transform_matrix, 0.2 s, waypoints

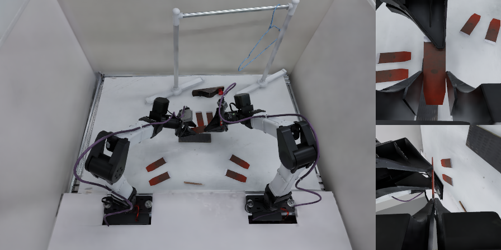R 302 -38 141, 4 93 -37, 1 -37 -93, 2. L 302 19 139, 2 -95 -30, -100 -2 -2, 33. Camera -162 53 978, 50 -1 -87, -1 -100 0
right matrix: 0.999 0.009 0.041 0.302 -0.035 -0.366 0.930 -0.038 0.023 -0.930 -0.366 0.141; gripper: 0.002
left matrix: -0.013 -1.000 0.020 0.302 -0.301 -0.015 -0.953 0.019 0.953 -0.019 -0.301 0.139; gripper: 0.033

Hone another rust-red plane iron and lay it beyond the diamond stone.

right matrix: 0.999 0.015 0.048 0.308 -0.039 -0.363 0.931 -0.036 0.031 -0.932 -0.361 0.144; gripper: 0.000
left matrix: -0.012 -1.000 0.020 0.301 -0.304 -0.015 -0.953 0.019 0.953 -0.018 -0.303 0.139; gripper: 0.000
